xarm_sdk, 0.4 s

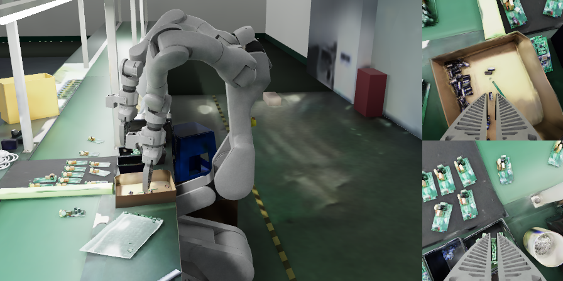R 215 -195 89, 15 -5 -99, -30 -95 0, 9. L 96 147 35, 16 -4 -99, -18 -98 1, 16. Base. Camera -54 1752 802, -5 -94 -34, -100 6 0
right.set_servo_cartesian([215.4, -195.3, 89.5, 179.9, -9.1, -17.6])
right.set_gripper_position(67)
left.set_servo_cartesian([96.3, 147.1, 34.5, 179.6, -9.6, -10.3])
left.set_gripper_position(117)
base.move(0.0, 0.0, 0.0)

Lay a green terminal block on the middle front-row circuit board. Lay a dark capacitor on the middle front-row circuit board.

right.set_servo_cartesian([215.4, -195.3, 89.5, 179.9, -9.2, -17.6])
right.set_gripper_position(42)
left.set_servo_cartesian([96.5, 149.9, 26.5, 180.0, -8.9, -9.5])
left.set_gripper_position(135)
base.move(-0.1, -0.2, 0.0)
